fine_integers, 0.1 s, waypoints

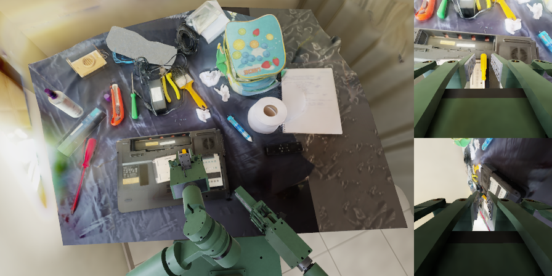R 439 12 138, 75 54 -38, -39 -10 -91, 14. L 577 179 71, 57 11 -81, 19 -98 0, 33. Camera 424 139 785, 28 -5 -96, -4 -100 4
43908,1217,13787,-17033,10422,-5151,1418,57727,17908,7131,-29220,-2867,-9395,3305

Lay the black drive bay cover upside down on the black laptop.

43976,1230,13790,-16947,10495,-5013,1606,57781,17820,7974,-29225,-2832,-9415,3466
